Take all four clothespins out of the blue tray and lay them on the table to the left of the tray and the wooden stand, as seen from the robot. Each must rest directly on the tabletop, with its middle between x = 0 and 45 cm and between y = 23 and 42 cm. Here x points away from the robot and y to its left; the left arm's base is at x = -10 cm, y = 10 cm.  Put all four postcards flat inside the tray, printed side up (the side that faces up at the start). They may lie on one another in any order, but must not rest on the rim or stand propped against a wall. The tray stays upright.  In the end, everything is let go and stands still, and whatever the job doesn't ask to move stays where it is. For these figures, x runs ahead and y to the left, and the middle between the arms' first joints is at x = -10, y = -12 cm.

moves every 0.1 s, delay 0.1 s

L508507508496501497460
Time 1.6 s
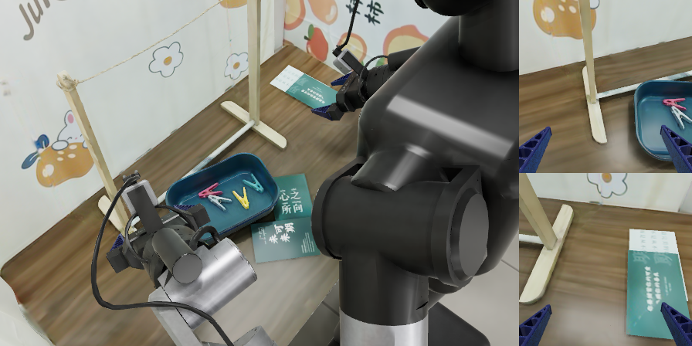C557 R537707441432560543552498586104e637661374 L450677338453559566583502556103e527649249

L516515515491502494460
L526521527487504492460
L532526533483504490460
L536527538482505489471
L535527538482505489487
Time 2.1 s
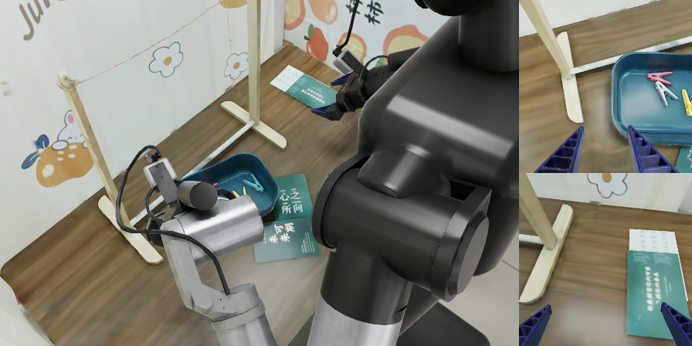C557 R537707441432560543552498586104e637661374 L461688347465579551584502554037e512653260

L534529537481505489500
L535530537481505489500e458502568
L535530536481504489500e466496569
L533530533480504489500
L530527531482504490500
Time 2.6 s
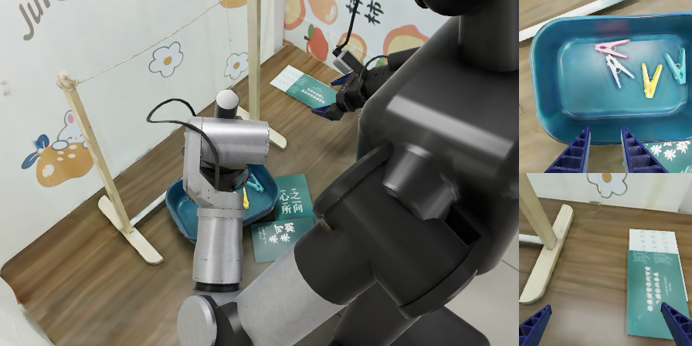C557 R537707441432560543552498586104e637661374 L479703366487597522588501548030e490656292

L527525527483503491500
L518518518487501494500e492486542
L512512512491501497500
L504506506496501499500
L502502502e497496504
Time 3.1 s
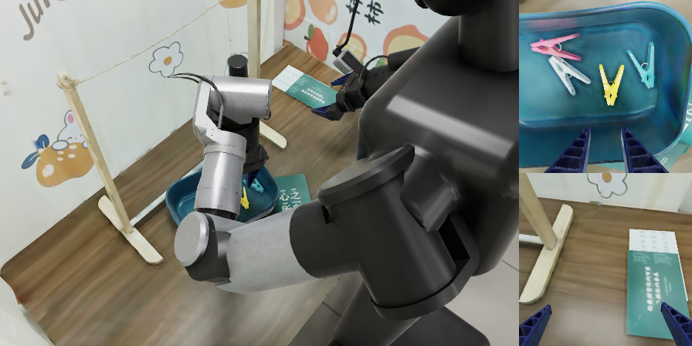C557 R537707441432560543552498586104e637661374 L490713376500600500590500544030e487653315

hold
hold
hold
hold
L501512501
L502524502
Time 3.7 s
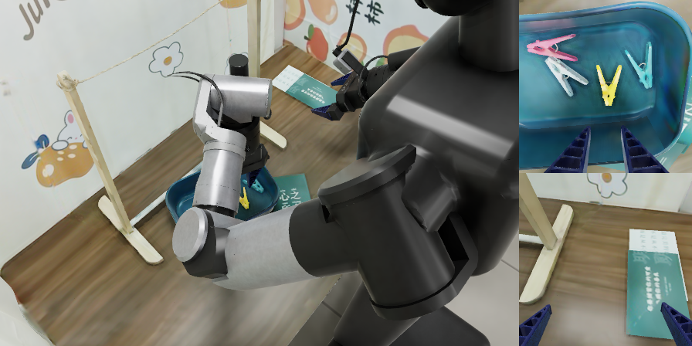C557 R537707441432560543552498586104e637661374 L490714377500600500590500544030e487652316

L504532499
L503535499e499499499
L502529498e496496500
L498520497
L499510500500499500471
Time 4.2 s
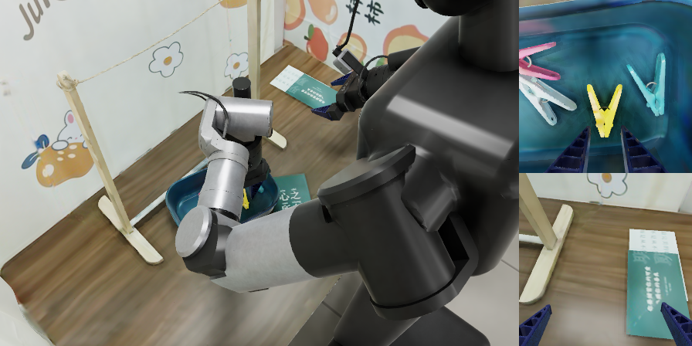C557 R537707441432560543552498586104e637661374 L491728377500600500590500544030e487653316

L500504500500499500471
L501501500500500500485
L501501499500500500487e496496501
L501501499500500500487e496496501
L501501499499501500487
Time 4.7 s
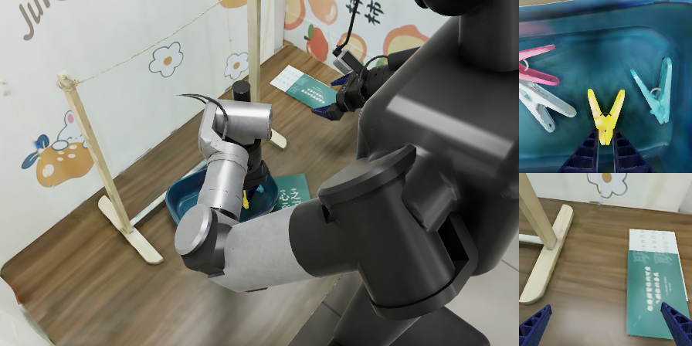C557 R537707441432560543552498586104e637661374 L491730377500600500589500545015e487653316

hold
hold
hold
hold
L500485498
L499470498
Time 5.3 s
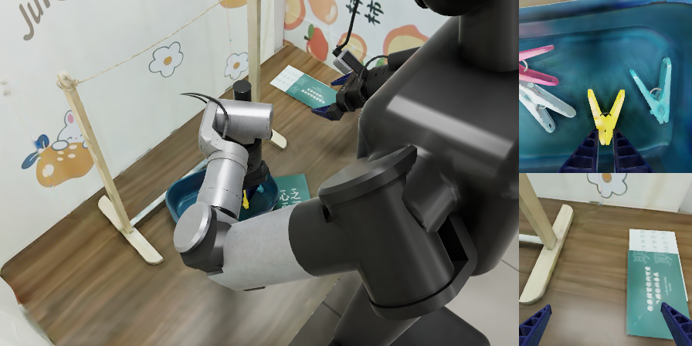C557 R537707441432560543552498586104e637661374 L491729377500600499590500544015e486651316

L489457493
L483453483
L469464468e469470465
L462477458e469466453
L455490449
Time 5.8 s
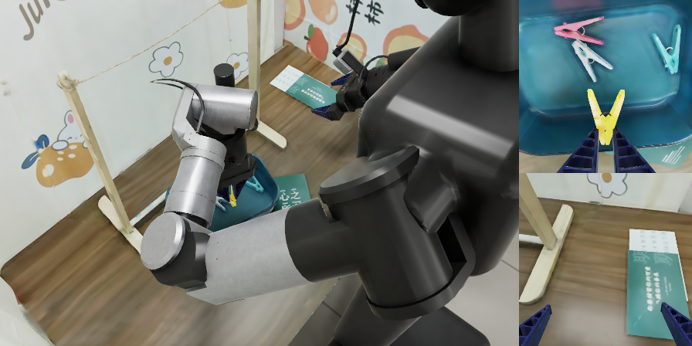C557 R537707441432560543552498586104e637661374 L482711366501600500590500544015e477643306

L458496450
L457499448
L457498448
L457500448e500473458
L456502448
